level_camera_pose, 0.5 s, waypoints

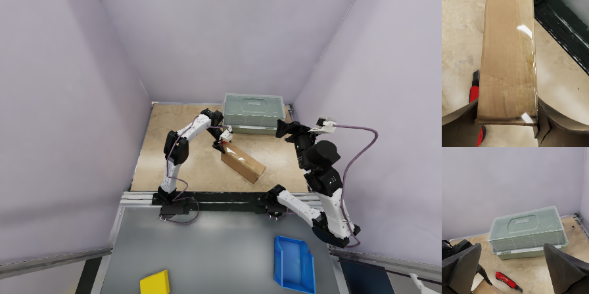R 283 496 374, -1 -6 100, 95 31 3, 90. L 53 820 429, 68 50 -53, -61 -1 -79, 62. Camera 978, 1 88 47, 100 -2 0
R571624344499494600595531503090 L513705357568550447439499421062

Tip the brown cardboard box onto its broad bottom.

R569629346491501600597524508090 L507703356573550454447499415022
